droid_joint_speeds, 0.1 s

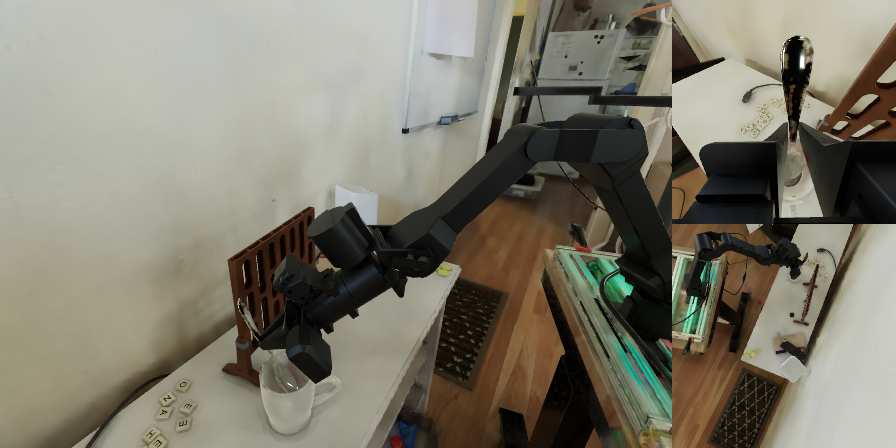R joints 26 132 85 12 0 0, 543 262 160, 73 36 -58, 43 -90 -1, 10. Camera 330 565 502, 32 -86 -41, -94 -35 1

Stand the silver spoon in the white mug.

[0.00, 0.00, -0.01, 0.03, 0.00, 0.00, 0.98]
